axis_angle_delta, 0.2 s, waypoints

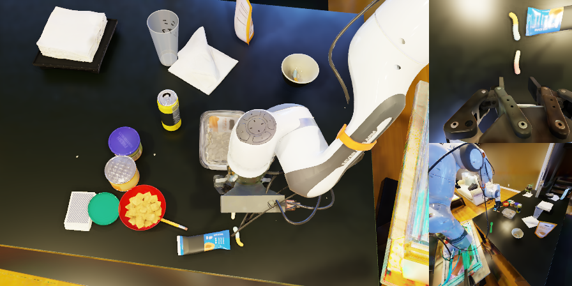R 514 268 87, 1 1 -100, 92 38 1, 44. Camera 463 601 1011, 16 -43 -89, -93 -36 1

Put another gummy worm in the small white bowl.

position: 0.8 1.6 -3.1; rotation: -0.54 0.83 -0.17 1.1; gripper: 4.4
